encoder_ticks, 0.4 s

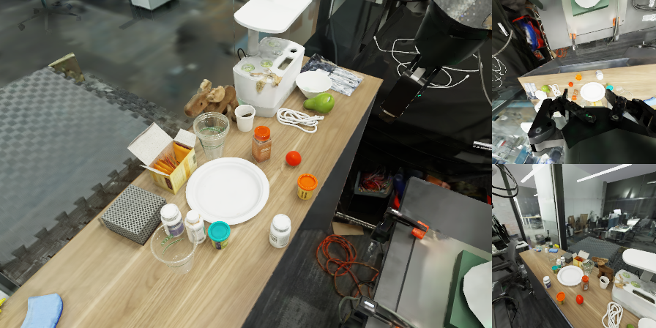R joints -4 -56 6 -162 -7 115 10, 305 -33 407, 16 -19 -97, 17 97 -16, 83. Camera 295 430 723, 34 -56 -75, -86 -52 0
1999,1410,2114,208,1967,3358,2159,83

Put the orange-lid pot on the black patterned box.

1960,1710,2044,211,1952,3604,2111,83
